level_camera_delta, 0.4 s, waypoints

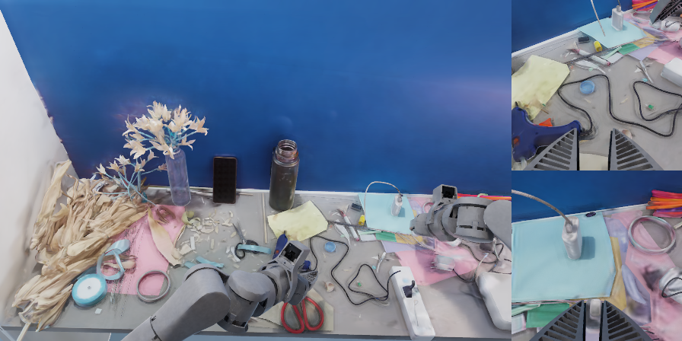R 508 788 650, 14 81 58, 97 0 -23, 15. L 158 767 486, 49 64 58, 76 1 -65, 32. Camera 876, 2 66 75, 100 -3 0

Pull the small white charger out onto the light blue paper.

R500505546501497500485 L445497496500493500501
